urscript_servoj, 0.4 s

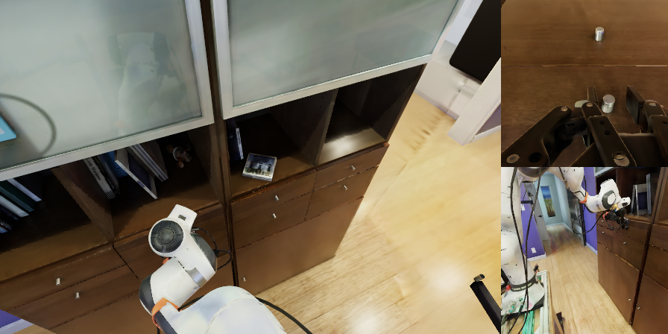R joints 2 17 8 -110 -15 155 20, 723 114 286, 47 1 -88, -2 100 0, 33. Camera 229 63 1123, 61 -27 -74, -40 -92 0
servoj([0.0340, 0.2960, 0.1348, -1.9163, -0.2563, 2.6984, 0.3505])
rq_move(157)

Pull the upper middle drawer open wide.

servoj([0.0377, 0.2967, 0.1307, -1.9136, -0.2567, 2.6984, 0.3505])
rq_move(254)
